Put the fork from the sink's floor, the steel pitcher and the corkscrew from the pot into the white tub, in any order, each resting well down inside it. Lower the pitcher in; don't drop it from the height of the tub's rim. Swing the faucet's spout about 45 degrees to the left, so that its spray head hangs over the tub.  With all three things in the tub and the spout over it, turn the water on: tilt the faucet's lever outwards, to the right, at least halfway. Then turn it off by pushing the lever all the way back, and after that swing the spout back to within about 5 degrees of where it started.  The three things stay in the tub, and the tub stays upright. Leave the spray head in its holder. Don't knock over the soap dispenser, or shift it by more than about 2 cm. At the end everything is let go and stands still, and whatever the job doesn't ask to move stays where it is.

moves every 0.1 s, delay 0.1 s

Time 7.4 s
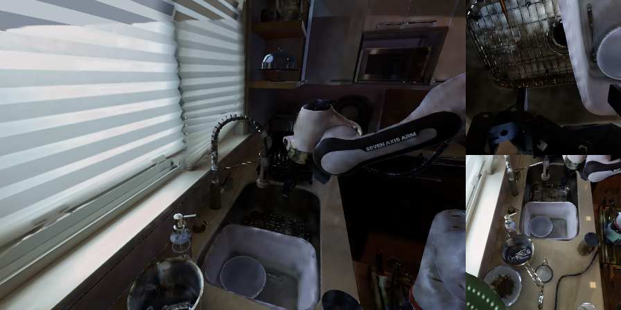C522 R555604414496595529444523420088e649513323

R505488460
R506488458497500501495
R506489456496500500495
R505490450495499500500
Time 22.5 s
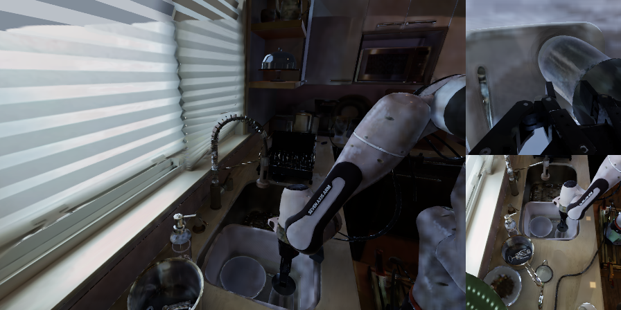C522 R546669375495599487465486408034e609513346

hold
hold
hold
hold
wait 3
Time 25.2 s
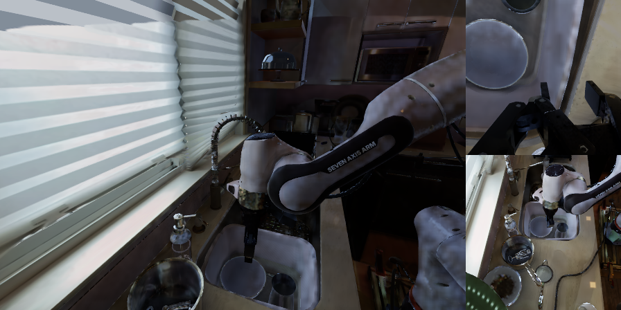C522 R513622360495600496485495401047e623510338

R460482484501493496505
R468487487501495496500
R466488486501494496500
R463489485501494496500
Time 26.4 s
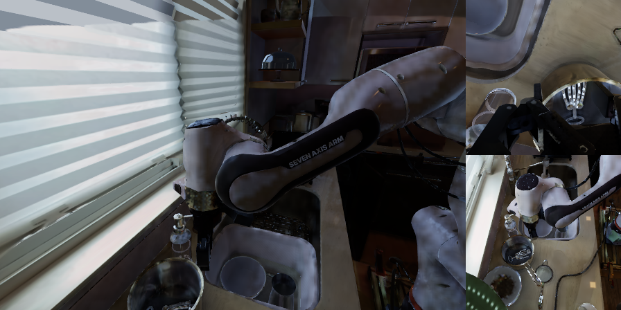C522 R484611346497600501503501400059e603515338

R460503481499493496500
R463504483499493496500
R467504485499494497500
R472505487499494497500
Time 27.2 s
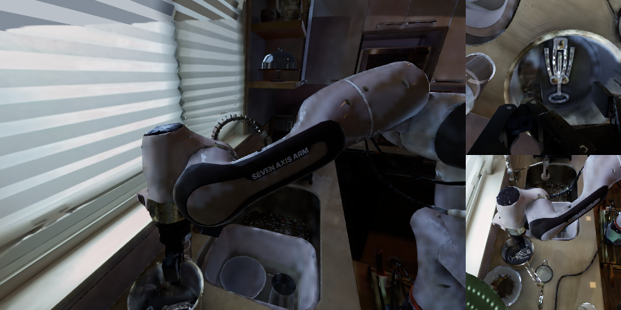C522 R469611338497600501510501401059e589522338

R487503493499495497500
R487503493499495497500
R488503493499495497500
R490503494499495497500
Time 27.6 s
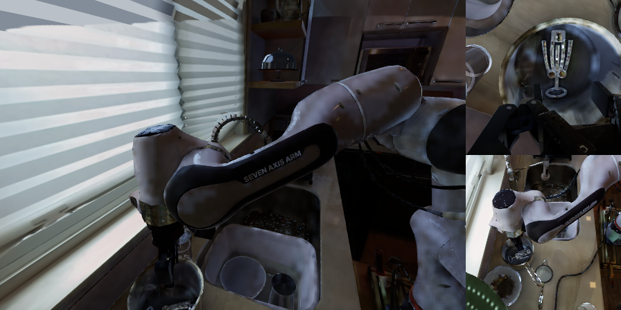C522 R466612337497600501511501401059e586523338

R493503496499496497500
R495503497499496497500
R497502498499496497500
R497502498499496497500
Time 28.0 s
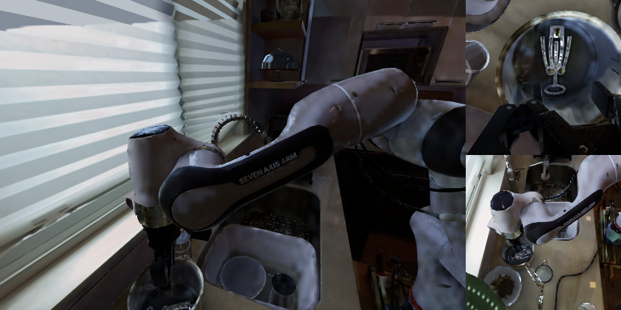C522 R464612336497600501512501401059e584524338

R497502498499496497500
R497502498499497498500
R497502498499498498500
R498502498
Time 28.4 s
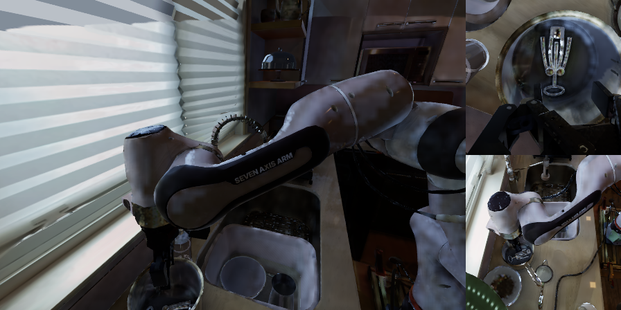C522 R464612336500600501514501401059e583525338

hold
hold
R501499499
R502498499
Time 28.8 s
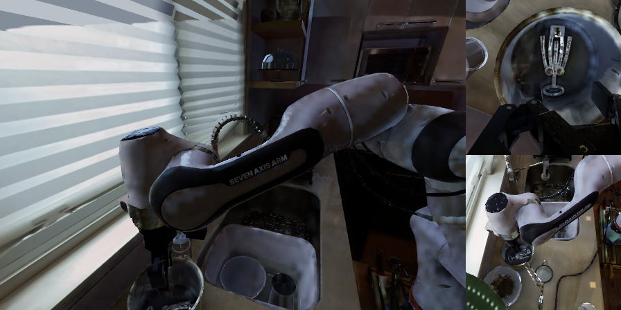C522 R463613336501600500515500401059e581527338

R502499499
R502499499
R502499499
R502499499
R502499500
R502499500
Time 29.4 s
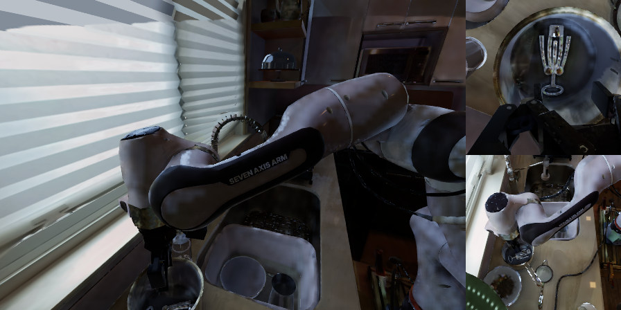C522 R463612335501600500515500401059e581527338

R502499501
R502499501
R502499501
R502499501
R502500501
R502500501
R502501501
R502501501
R502501501
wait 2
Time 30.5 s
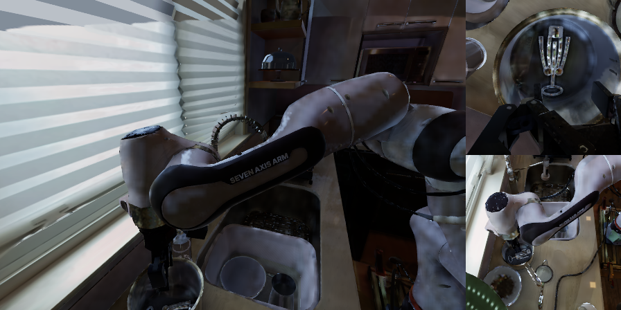C522 R464612335501600500515500401059e582526338

hold
hold
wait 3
R497515499
R497530499500502501500
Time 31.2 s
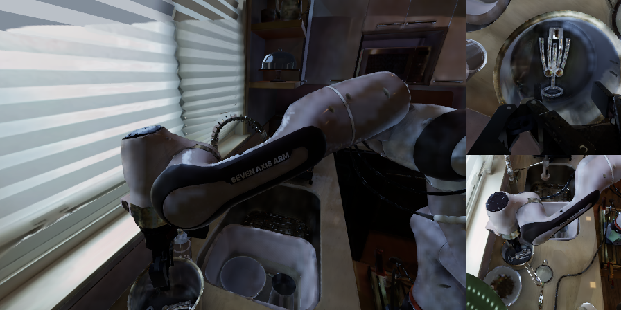C522 R464612336501600500515500401059e582526338

R496532499
R495540499500503501500
R493545498500504501500
R492535498500504501500
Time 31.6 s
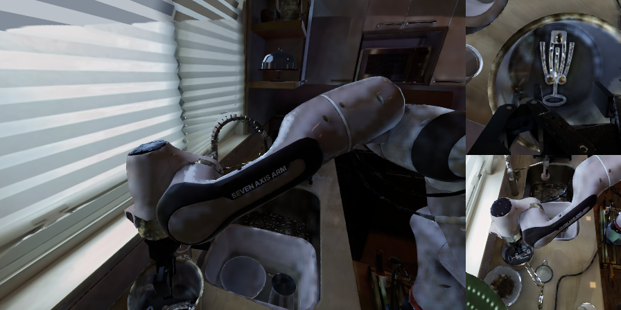C522 R465621336501600500515500401059e581527338

R492535498500504500500
R492534498501503501500
R492525498501503501500
R493526498501503501500
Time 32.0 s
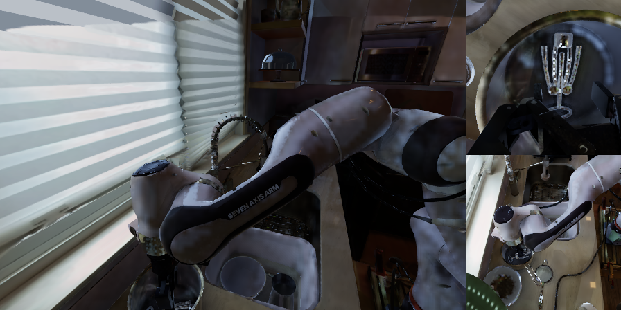C522 R465631336501600499513499401059e579529339

R493525498
R493524498
R493520498
R493518499
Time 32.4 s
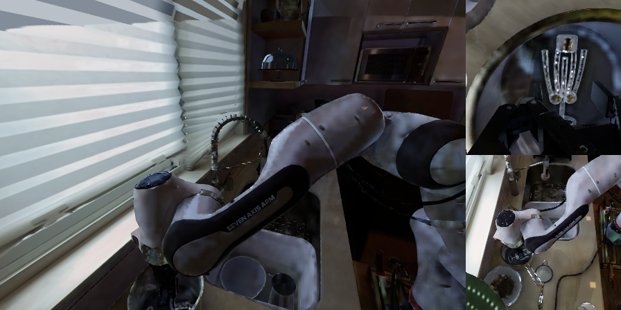C522 R465637335501600499513499401059e577530339

R492516499
R492516499
R492516499
R493516499
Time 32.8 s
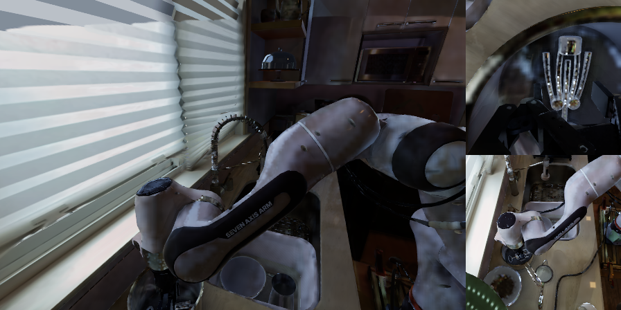C522 R465640335501600499513499401059e576531339

R493516499
R493514499
R493511499
R493508499
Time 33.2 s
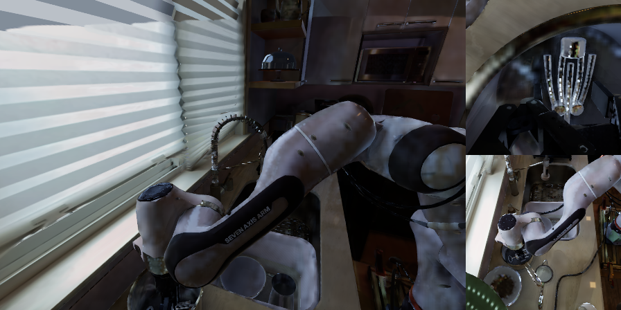C522 R465643335501600498513498401059e575532339

R493506499
R493505498
R493505499
R494504499
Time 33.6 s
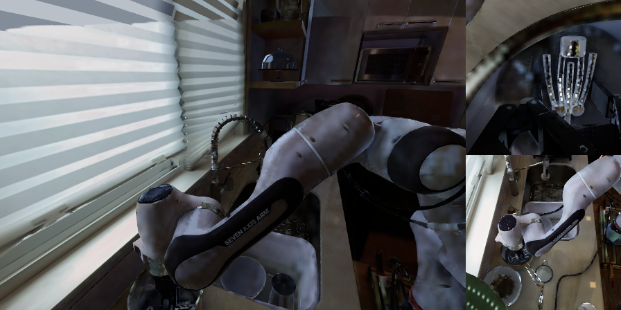C522 R464644335500600499511499401059e575532339

R495502500
R496500501
R496499502
R498498501
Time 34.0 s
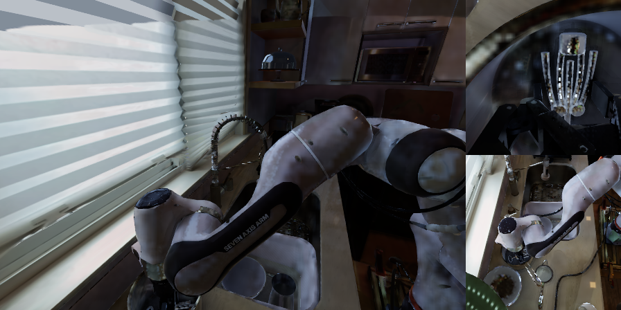C522 R463645335500600500511500401059e574533339

hold
hold
hold
hold
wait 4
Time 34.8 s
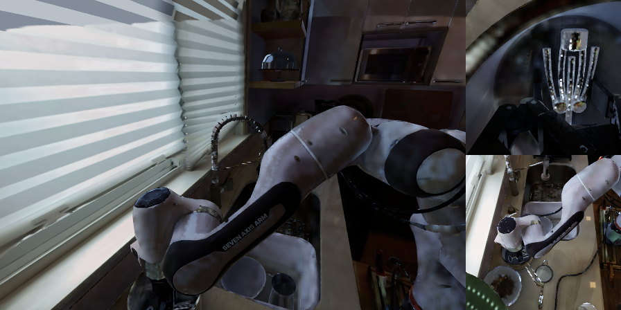C522 R463645335500600500511500401059e574533339

hold
hold
hold
R500499500500500500460
R500500500500500500460
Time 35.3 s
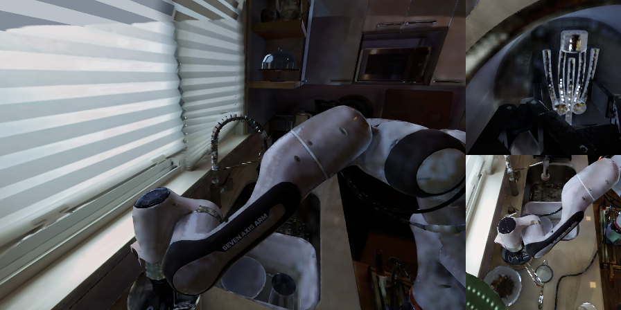C522 R463645335500600500511500401059e574533339

R500500500500500500460
R500500500500500500460
R501501500500500500464
R502502500500500500471
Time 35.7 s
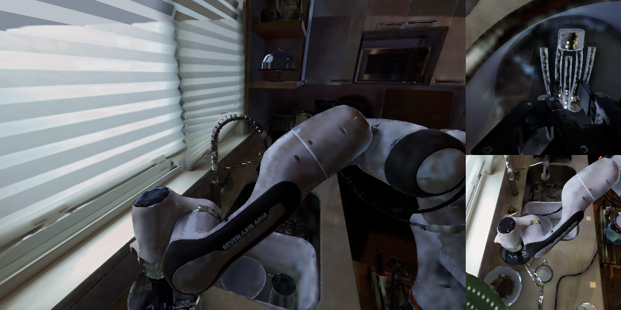C522 R462644335500600500511500401029e574533339

R501502500500500500471
R501502500500500500471
R501502500
R501502500
R501502500
R501502500
R501490500
R501479500
R501467500
R501455499
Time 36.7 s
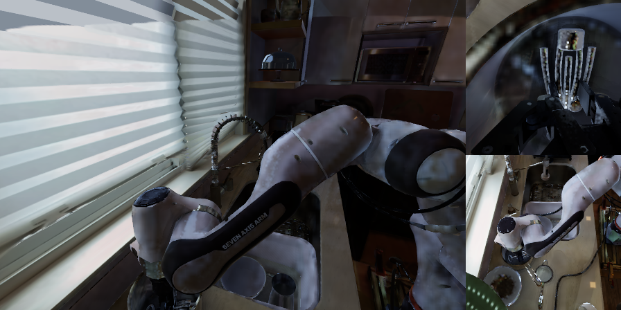C522 R463644335500600500511500401029e574533339

R500435499
R499420499
R500415498
R500416498
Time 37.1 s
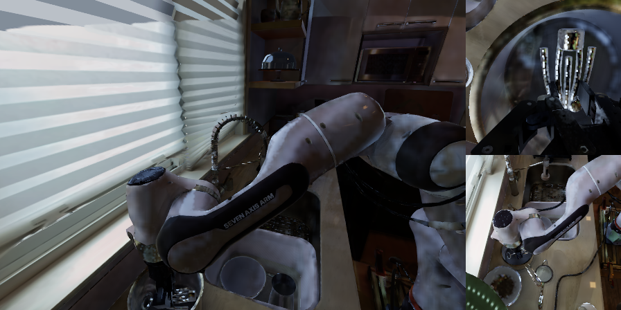C522 R463630336501600501511501401029e577530338

R500440497
R499463496
R499482496
R498491496
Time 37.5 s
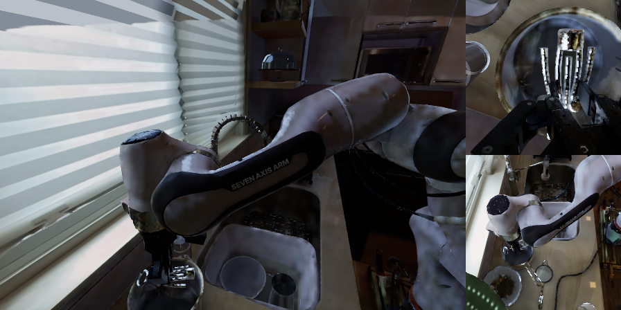C522 R463614336500600502510502401029e582526338

R498492496
R497492496
R497492496
R498493497
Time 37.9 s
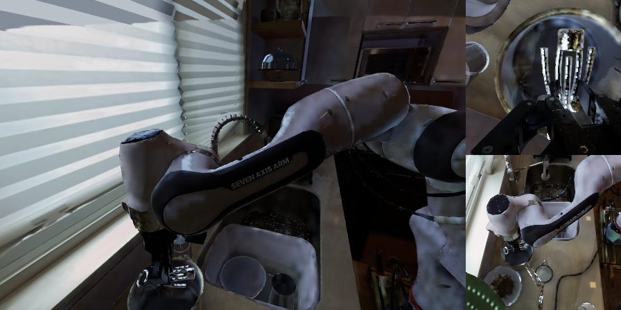C522 R463613336500600502510502401029e582526338

R498495499
R499498500
hold
hold
